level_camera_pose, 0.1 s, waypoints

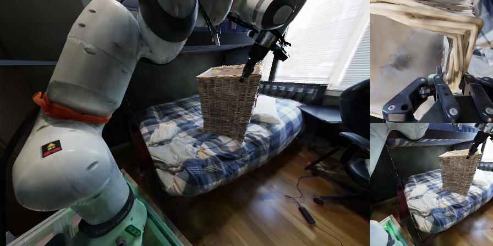R 312 98 667, -24 87 44, -38 33 -86, 26. Camera 550, -4 46 89, 100 9 0
R578525417476587544462533414026

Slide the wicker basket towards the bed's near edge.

R565525411472591531480527406000
